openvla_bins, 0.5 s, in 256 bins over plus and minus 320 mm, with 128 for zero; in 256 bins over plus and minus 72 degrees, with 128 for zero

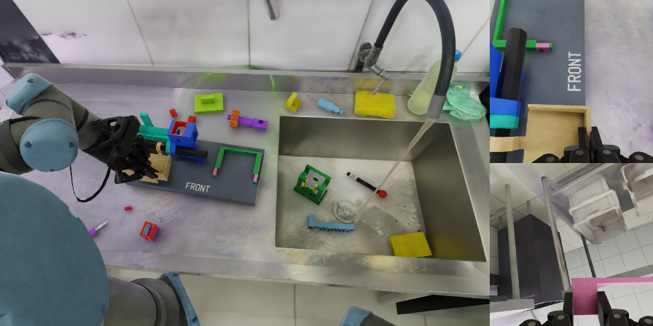R -218 667 446, -79 2 61, -43 70 -57, 25. L -228 26 761, 50 49 72, -15 86 -48, 5. Camera 1020, -4 -48 -88

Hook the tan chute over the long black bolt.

128 128 128 128 128 128 0 128 128 131 128 127 128 1
